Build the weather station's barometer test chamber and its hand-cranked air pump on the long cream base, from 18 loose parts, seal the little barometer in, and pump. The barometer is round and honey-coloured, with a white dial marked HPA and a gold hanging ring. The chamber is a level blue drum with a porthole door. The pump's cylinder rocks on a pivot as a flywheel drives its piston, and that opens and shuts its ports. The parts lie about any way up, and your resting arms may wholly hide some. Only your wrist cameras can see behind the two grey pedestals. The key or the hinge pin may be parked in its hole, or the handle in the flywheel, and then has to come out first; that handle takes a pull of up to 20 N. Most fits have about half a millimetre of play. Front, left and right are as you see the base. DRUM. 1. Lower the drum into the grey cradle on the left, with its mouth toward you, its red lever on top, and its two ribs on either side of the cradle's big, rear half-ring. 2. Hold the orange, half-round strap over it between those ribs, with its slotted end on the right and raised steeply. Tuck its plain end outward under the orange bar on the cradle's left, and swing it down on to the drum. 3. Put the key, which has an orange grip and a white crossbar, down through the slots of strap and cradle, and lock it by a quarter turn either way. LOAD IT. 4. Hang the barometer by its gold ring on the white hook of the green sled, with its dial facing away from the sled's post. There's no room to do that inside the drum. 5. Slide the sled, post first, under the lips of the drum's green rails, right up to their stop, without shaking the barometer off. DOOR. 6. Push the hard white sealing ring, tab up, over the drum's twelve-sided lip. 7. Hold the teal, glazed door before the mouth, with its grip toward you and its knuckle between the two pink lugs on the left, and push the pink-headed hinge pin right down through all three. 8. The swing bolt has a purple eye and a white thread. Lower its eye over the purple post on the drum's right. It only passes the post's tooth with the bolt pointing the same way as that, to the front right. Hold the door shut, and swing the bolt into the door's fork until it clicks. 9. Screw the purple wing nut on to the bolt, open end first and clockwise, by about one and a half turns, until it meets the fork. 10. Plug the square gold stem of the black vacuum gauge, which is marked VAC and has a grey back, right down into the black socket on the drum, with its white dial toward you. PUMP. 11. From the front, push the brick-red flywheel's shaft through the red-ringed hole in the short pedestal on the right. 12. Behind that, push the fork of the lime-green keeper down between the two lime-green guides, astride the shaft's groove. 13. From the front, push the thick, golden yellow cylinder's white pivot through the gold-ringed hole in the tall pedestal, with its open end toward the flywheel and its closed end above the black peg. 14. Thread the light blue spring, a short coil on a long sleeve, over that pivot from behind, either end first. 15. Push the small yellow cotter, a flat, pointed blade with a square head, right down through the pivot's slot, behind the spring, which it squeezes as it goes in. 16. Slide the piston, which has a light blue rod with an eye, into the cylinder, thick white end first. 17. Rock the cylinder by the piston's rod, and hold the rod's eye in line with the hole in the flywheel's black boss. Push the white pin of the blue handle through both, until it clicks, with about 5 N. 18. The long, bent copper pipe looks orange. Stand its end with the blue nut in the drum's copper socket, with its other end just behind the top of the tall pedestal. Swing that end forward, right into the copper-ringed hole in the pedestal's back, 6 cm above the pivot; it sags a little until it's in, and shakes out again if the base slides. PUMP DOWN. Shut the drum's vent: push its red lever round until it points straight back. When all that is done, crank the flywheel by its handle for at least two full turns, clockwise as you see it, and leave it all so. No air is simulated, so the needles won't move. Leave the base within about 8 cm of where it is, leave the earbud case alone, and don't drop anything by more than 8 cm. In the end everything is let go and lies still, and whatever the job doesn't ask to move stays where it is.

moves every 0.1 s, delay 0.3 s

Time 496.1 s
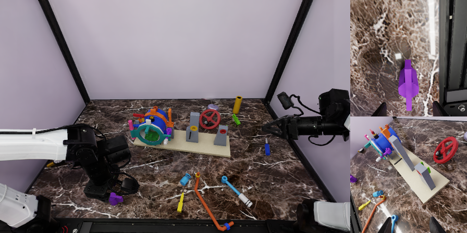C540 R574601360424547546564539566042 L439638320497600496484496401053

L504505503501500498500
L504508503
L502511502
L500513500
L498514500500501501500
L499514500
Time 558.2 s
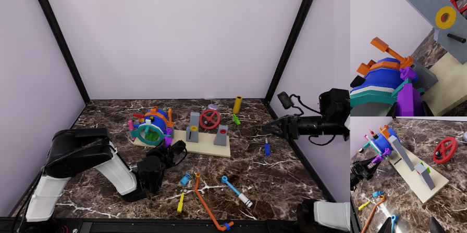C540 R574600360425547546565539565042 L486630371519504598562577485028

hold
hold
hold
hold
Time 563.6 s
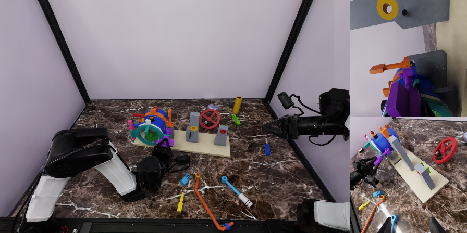C540 R574601360425547546565539565042 L485629371517504599483598499029

L506490501501501489500
L507490501501502488500
L506490501501501489500
L506490501501501489500
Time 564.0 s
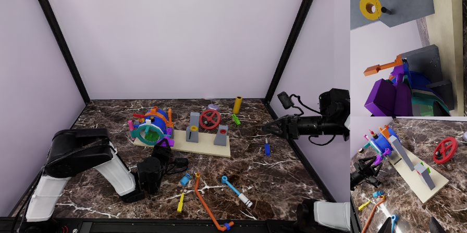C540 R574601360425547546565539565042 L484632371515506599473596498054

L505490495501501490500
L504490490502501492500
L502489487502500493500
L502490487502501495500
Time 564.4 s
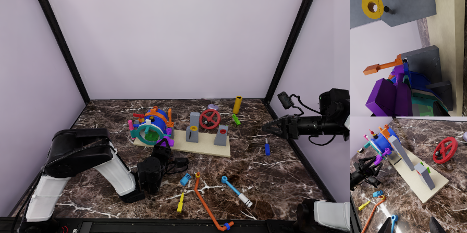C540 R574600360425547546565539565042 L483632371515506599477597497054

L501491488502501496500
L499492489501501496500
L498493488501501497500
L499494487501502497500
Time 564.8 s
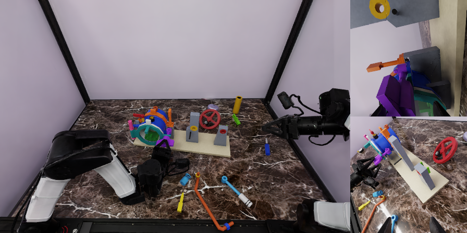C540 R574601360425547546565539565042 L484631369515505599480598498054

L500492486501502497500
L499491490501502497500
L499490493501502497500
L499489495502502496500
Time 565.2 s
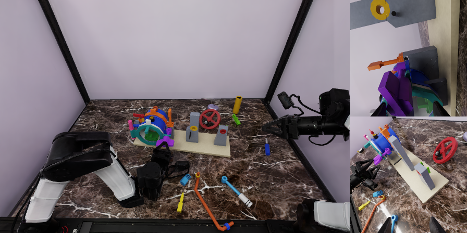C540 R574601360425547546565539565042 L484632366515506599479598497054

L500488496502501496500
L500488496502501496500
L500489496502502497500
L500490497501502497500
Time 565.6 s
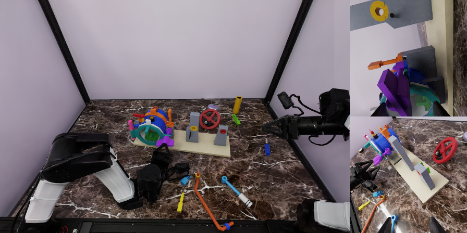C540 R574601360425547546565539565042 L484632365515506599479598497054

L500491498
L502491499
L503494500
L502499500
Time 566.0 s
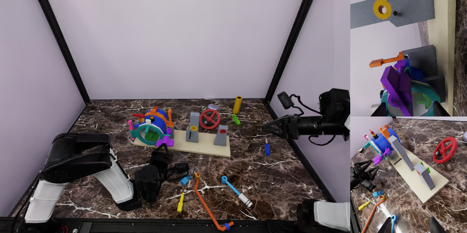C540 R574601360425547546565539565042 L483631364515505599481598498054

L501502500
L501502500
L501502500
L501502500
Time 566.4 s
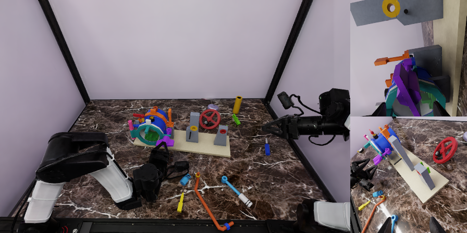C540 R574601360425547546565539565042 L484629364516504599483599499054

L501502500
L501502500
L501502500
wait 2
L496496487499497500500
L491491473498494499500
L488488466498492498500
L484472484497490499500
L481463509497487501500
L476454527496487506500
L474449536496487508500
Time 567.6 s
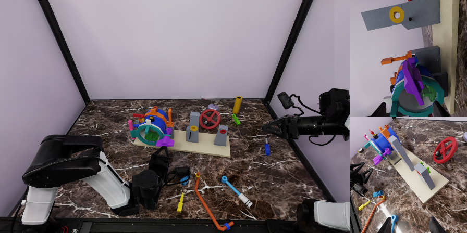C540 R574601360425547546565539565042 L485625354517505598483599498054

L471450537495489511500
L469452535494491513500
L462458532492493515500
L457462531491494516500
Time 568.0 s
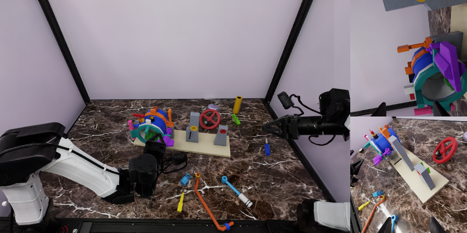C540 R574601360425547546565539565042 L478608362507508599481598494054

L455473527490494515500
L456483524489494515500
L459491521489495514500
L459499520488494513516
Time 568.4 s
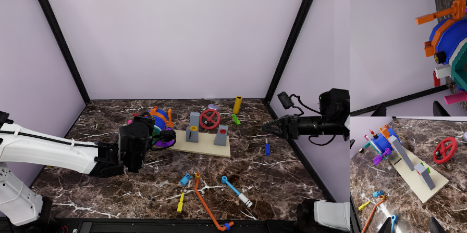C540 R574601360425547546565539565042 L464592372498514599470594486054

L456502519487494511516
L455502519487493510511
L454505517487493509500
L454508515487492508500
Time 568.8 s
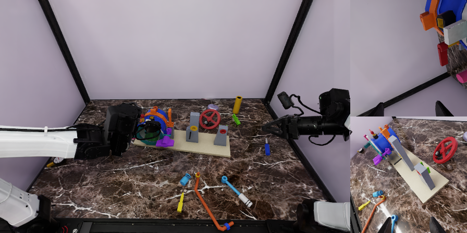C540 R574601360425547546565539565042 L451591378491524597458587474070

L455510513486493507500
L455513512486492506500
L455513510486492504500
L456514508486491504500
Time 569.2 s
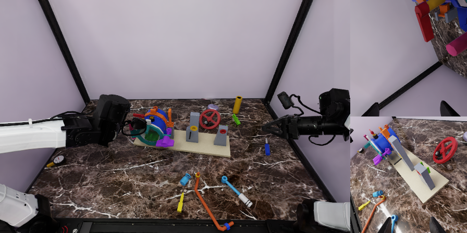C540 R574601360425547546565539565042 L439594382482534592453579462070

L457516506485491503500
L457517504485491502500
L458518503485491501500
L457520500485490500500
